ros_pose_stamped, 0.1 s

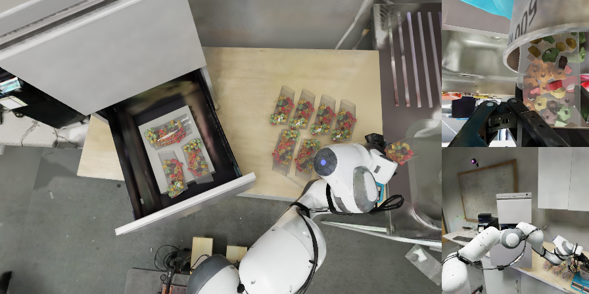R 618 -660 139, 19 -79 -59, 98 21 2, 60. Camera 438 -208 952, 24 12 -96, 3 -99 -11
pose: {position: {x: 0.6176, y: -0.6596, z: 0.1389}, orientation: {x: 0.562, y: 0.690, z: -0.277, w: 0.362}}
gripper: {position: 0.0604}

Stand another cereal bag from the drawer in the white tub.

pose: {position: {x: 0.6279, y: -0.6613, z: 0.1275}, orientation: {x: 0.552, y: 0.694, z: -0.275, w: 0.372}}
